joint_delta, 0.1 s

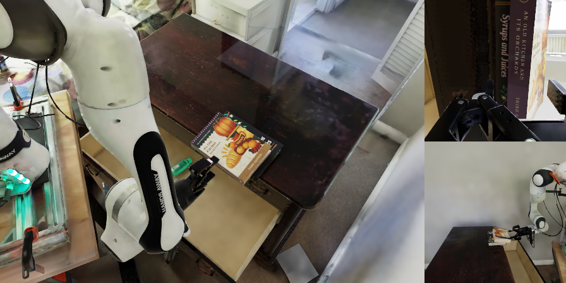R joints -18 48 -27 -131 116 87 -78, 488 -193 41, 87 44 -23, 21 10 97, 65. Camera 331 -572 771, 21 52 -83, 93 -38 0

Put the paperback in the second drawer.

R533483511495534540514501
